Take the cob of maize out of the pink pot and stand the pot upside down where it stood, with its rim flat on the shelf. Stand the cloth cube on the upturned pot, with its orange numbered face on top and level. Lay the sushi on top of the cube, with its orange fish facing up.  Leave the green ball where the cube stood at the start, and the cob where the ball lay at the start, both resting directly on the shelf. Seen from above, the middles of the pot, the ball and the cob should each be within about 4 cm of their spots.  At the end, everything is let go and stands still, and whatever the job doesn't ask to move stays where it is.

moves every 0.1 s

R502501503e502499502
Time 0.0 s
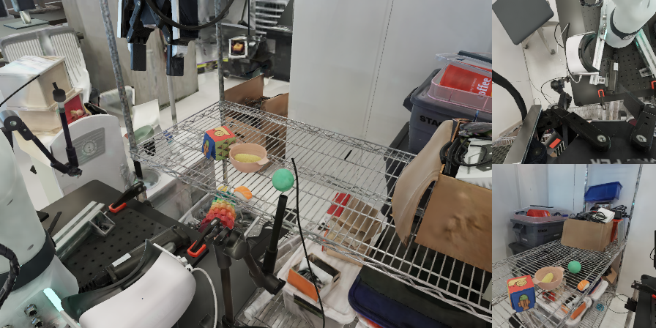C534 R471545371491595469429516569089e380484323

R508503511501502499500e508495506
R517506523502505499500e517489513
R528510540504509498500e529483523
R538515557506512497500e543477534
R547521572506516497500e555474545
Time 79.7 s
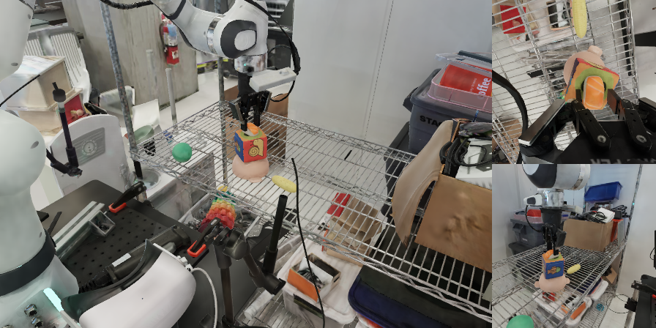C534 R505625488500600499423499436050e435504408

R499500499500500500509
hold
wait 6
R500485501
R500469501
R481460505
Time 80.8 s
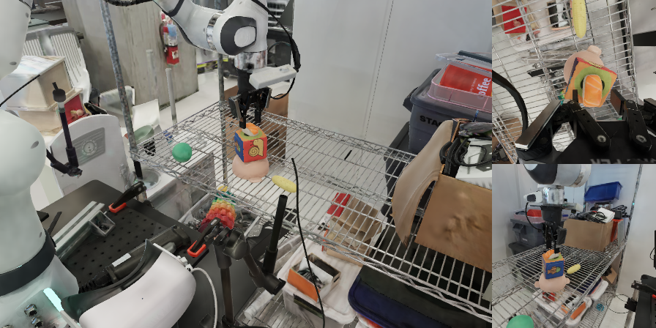C534 R505622488500600500423499436055e434503407

R463456509
R441483513500501500534
R427511514499502500534
R422536513499502499531
R424549516500502498521
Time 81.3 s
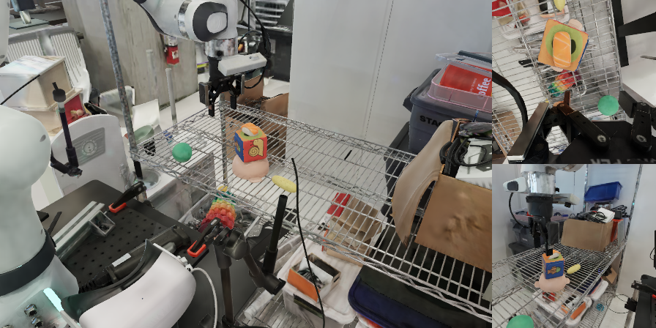C534 R482618493498600499423498436081e426497404

R427552517501502498512
R430551520501502498500
R438547521501503498500
R444544522502503498500
R461535519502503498500e492517517
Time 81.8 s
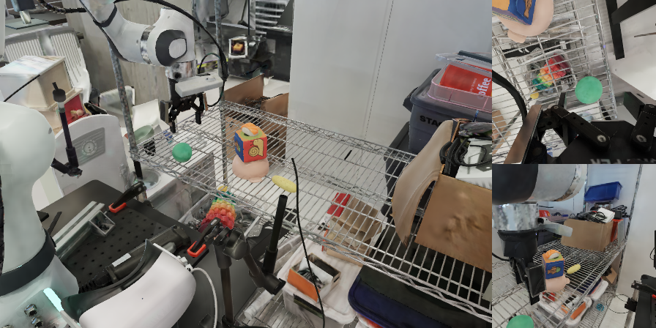C534 R453635498498600498423497436088e417500409

R474527516502502498500e497515514
R491518512502502498500
R501511510502502499500
R506507509502502499500
R506506509502502499500
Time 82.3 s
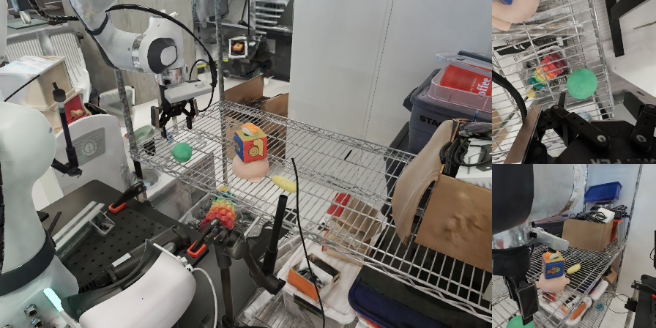C534 R448639499499600497423498437088e416502411

R505506509502502499500
R505506510502502499500
R504506509
R503506507
R502504506
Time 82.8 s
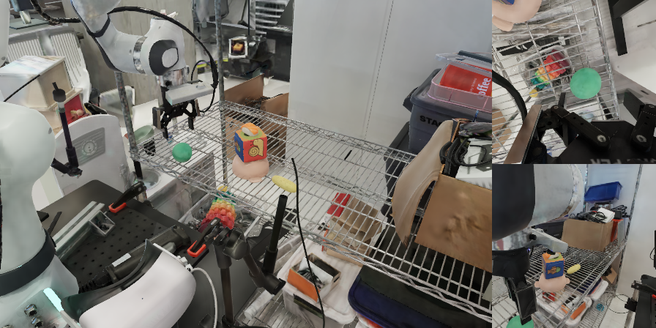C534 R449640501500600499422499438088e417503412

R501502504
R500500503
hold
hold
hold
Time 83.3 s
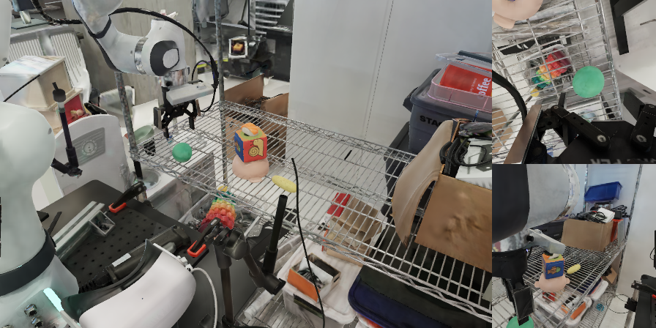C534 R449640502500600500421500438088e417504413

R500500498
R500500498
R500500498
R500500498
R500500498
R500500498
R500500498
R500500498
R500500498
R499500498
R499500498
R499515499
R499530499
R499544500
R500553504
R501547508
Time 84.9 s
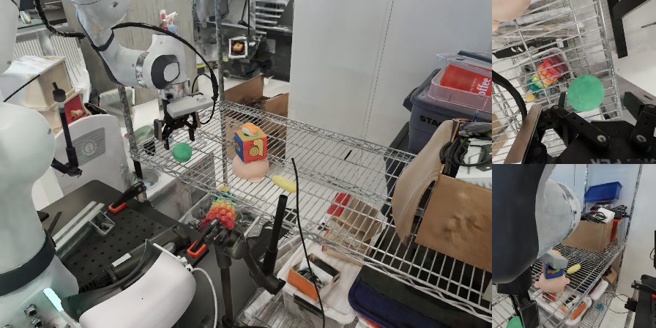C534 R449651499500600497422498438088e418508416

R501538511
R501525513503500501500
R501516513504500501500
R500508513504500501500
R500504512504500501500
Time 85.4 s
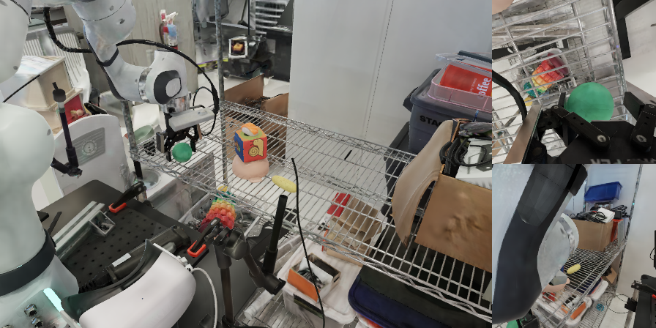C534 R449660499501600497422498438088e419515420

R500501511503500501500
R500501510503500501500
R500501510503500501460
R500501509503500501460
R499502508503500501460
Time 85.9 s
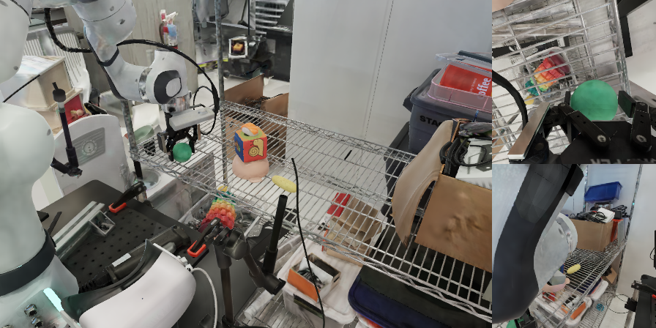C534 R449660501501600498422499438070e419515421

R499502505502500501460
R499502503501500501460
R500501501500500501460
R500500501500500501460
R500500500500500500460
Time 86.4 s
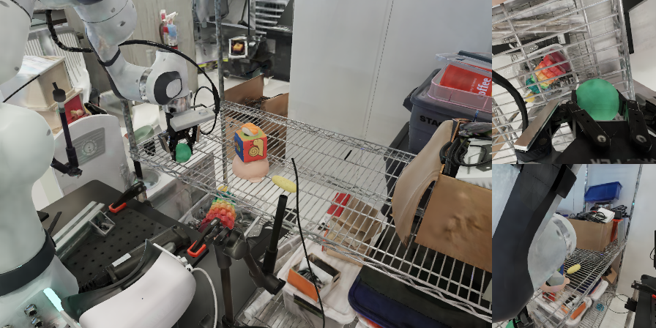C534 R449661502500600500422499438058e419516421

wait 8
R503487500
R507473501
R528465508497500497490
R549458512494500495490
R568465516491500493490
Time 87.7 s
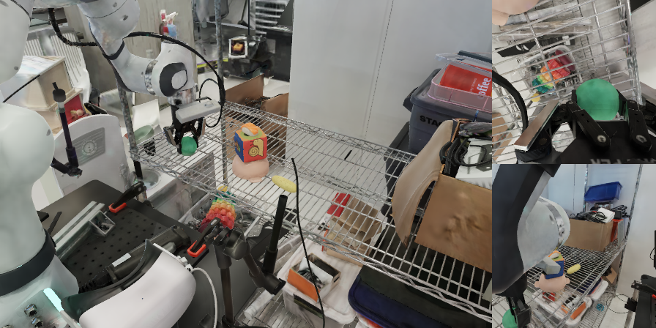C534 R456654506502600499421500439058e420516421

R579475519490499491490
R573496518491499492490
R565514517492499492490
R545527512493499494490
R529531509494498495490
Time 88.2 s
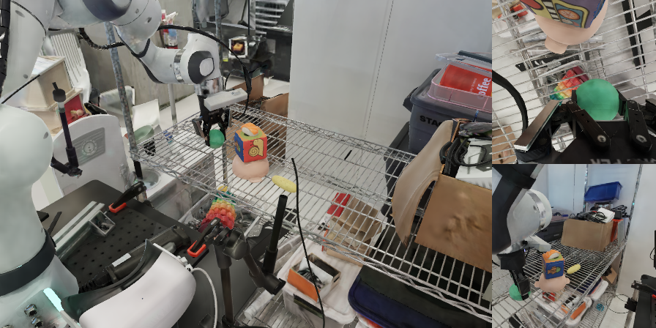C534 R478653511508599492421501439058e426525424

R517525506495498496490
R511517503496498497490
R509508502497499497490
R509502500497499498490
R509500499497500498490
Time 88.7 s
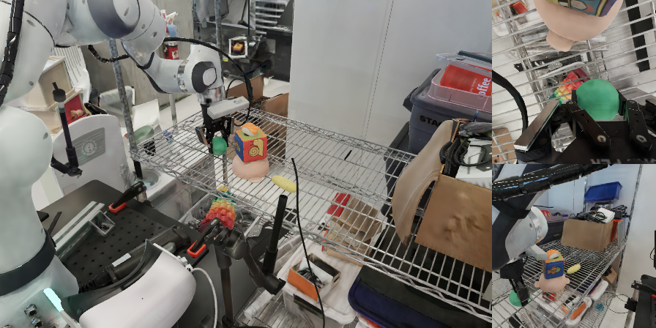C534 R479660512509599491422501438058e427533427

R509500497497500498490
R509499497497500498490
R508500496497500498490
R508500496497500498531
R508499496497500498531
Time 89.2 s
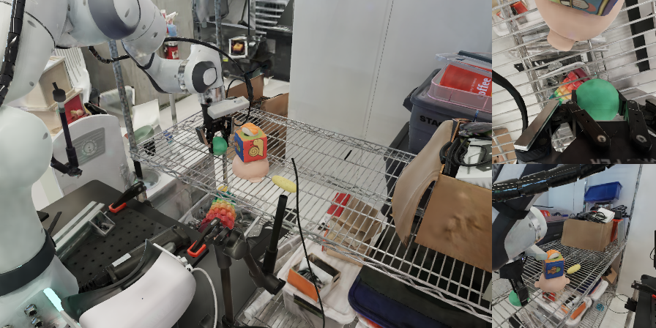C534 R479661513509599490422501438062e427533427

R508500496497500498531
R506499497498500498523
R503497500499501499514
R500496501
R499496501
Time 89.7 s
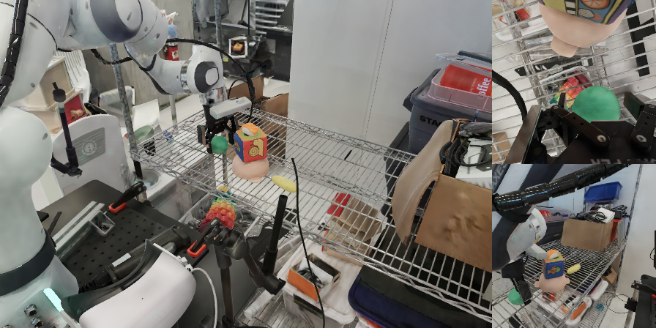C534 R481661512511599488422501438089e428534427

R499497500
R499498499
R499499499
R499499499
R499499499
R499499499
R499499499
R499499499
R499499499
R499499499
R499499499
R499499499
R499499499
R499499499
hold
hold
R499499499
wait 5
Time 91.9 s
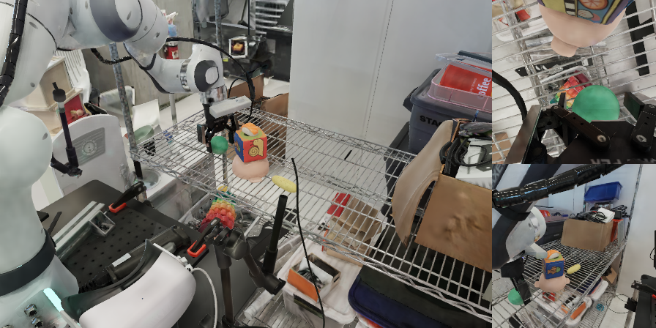C534 R481660512511599488422501438089e428534427

hold
R499485499
R499471499
R498452495
R497439491
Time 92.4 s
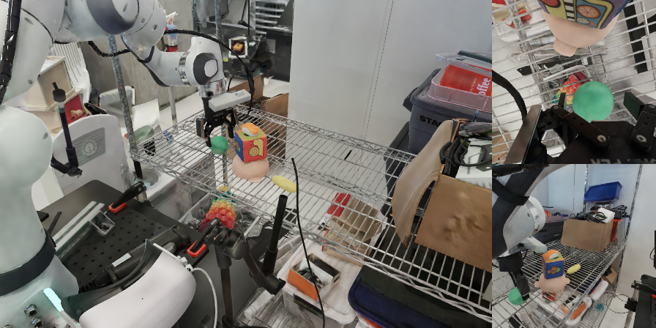C534 R481653512510599489421501438089e427529425

R496444487
R495454485
R496474487
R498490490
R500500494
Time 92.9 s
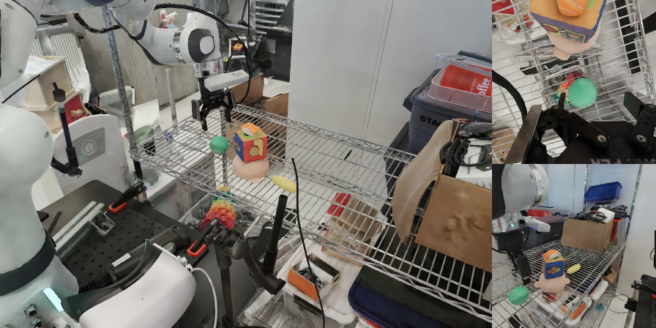C534 R479638509510599488421500439089e425517421

R502504497
R503503501
R503500504
R503499505
R503500505
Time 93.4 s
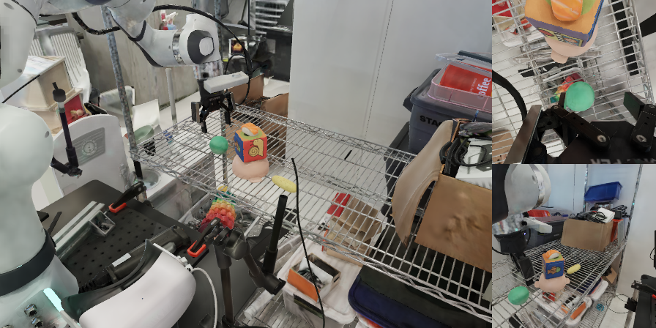C534 R479639507510599487421500439089e424517421

R502500505
R502500505
R501500504
R501501503
R501501502
